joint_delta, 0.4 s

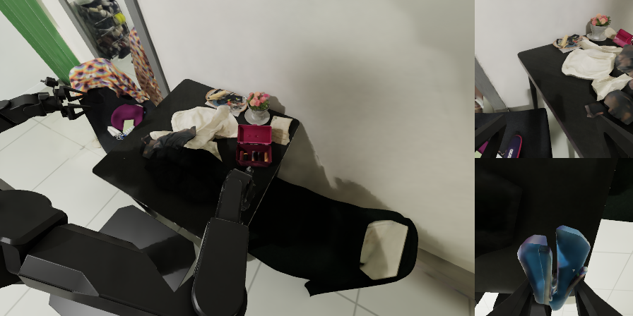R joints -52 73 76 -94 -86 -17 71, 345 -448 86, -8 3 -100, 5 -100 -3, 40. L joints -8 -57 -5 118 55 -4 -24, 393 281 208, 81 -47 -34, -50 -87 0, 92. Camera 129 -572 805, 46 25 -85, 48 -88 0

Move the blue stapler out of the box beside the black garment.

R536471500534449425451489 L500500500500500500500501
